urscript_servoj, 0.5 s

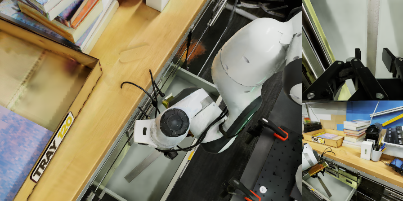R joints -2 30 12 -135 -63 167 -3, 478 135 123, 16 -7 -98, -93 31 -18, 37. Camera 316 446 1300, 20 -34 -92, -86 -51 0
servoj([-0.0319, 0.5279, 0.2019, -2.3537, -1.1012, 2.9169, -0.0485])
rq_move(144)

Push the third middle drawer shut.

servoj([0.2091, 0.3421, 0.2129, -2.5830, -1.1275, 2.8516, 0.5491])
rq_move(255)
